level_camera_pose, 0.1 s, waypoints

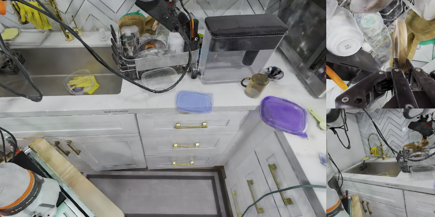R -4 313 728, -12 74 66, -82 -45 35, 11. Camera 569, 0 79 61, 100 0 0
R499578432488574566418455535011

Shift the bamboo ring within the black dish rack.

R489581442495577564404478519000
